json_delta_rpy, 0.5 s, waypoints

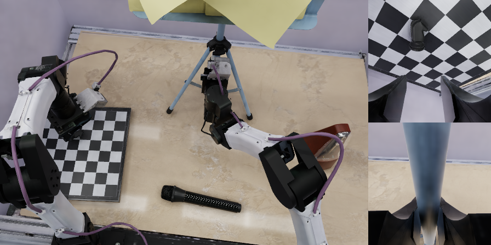R 542 -4 128, 100 5 -4, 5 -100 0, 17. L 294 423 102, -4 2 -100, -72 -70 1, 45. Camera 0 32 918, 40 4 -91, 11 -99 0

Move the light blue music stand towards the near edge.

{"right": {"position": {"x": -0.9, "y": 1.0, "z": -5.1}, "rotation": {"roll": -0.7, "pitch": 1.2, "yaw": 0.6}, "grip": 0.00}}
